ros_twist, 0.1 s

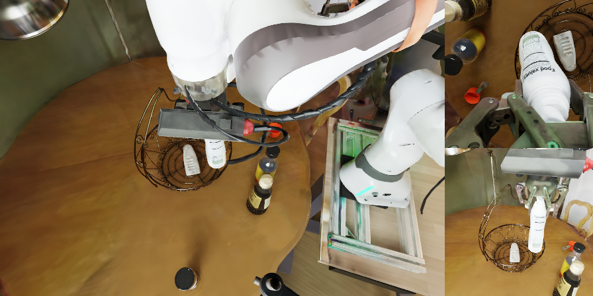R 480 169 326, -1 -17 -98, 98 18 -4, 51. Camera 363 465 732, 16 -52 -84, -95 -30 0

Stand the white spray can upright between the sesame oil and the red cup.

twist: {linear: {x: -0.070, y: -0.125, z: -0.011}, angular: {x: -0.01, y: -0.05, z: -0.08}}
gripper: {position: 0.011}
